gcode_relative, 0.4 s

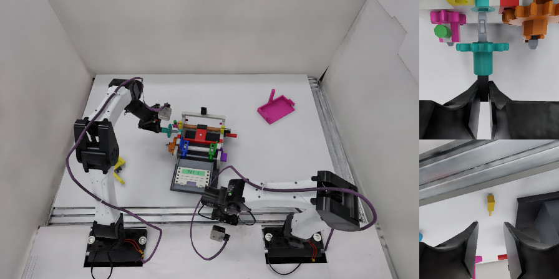R 125 -82 55, 18 5 -98, 27 96 10, 32. L 410 187 96, -7 -60 -80, -99 16 -2, 12. Camera -170 -14 946, 53 -1 -85, -1 -100 0

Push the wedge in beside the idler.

T1 G91 G1 X0.1 Y0.4 Z-0.1 A0.0 B0.0 C0.0 S32.0
T2 G91 G1 X-1.4 Y-3.9 Z-1.0 A0.0 B0.4 C0.1 S0.0
